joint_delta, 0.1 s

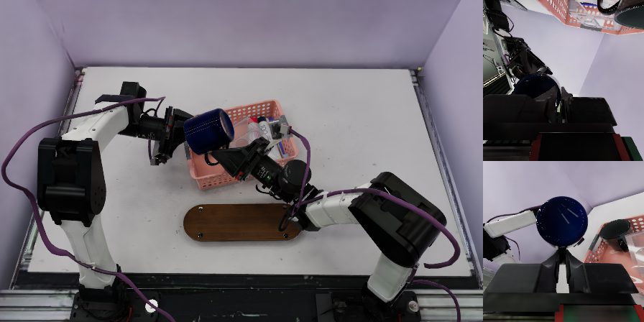R joints 44 100 37 73 -7 48, 301 58 217, 61 77 19, 62 -31 -72, 13. L joints -4 112 84 -53 74 -109, 376 104 213, -3 -96 -28, 99 1 -17, 8. Camera -167 0 952, 52 1 -86, 0 -100 -1

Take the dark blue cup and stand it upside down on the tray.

R499500500500498502488 L500500500500500500492
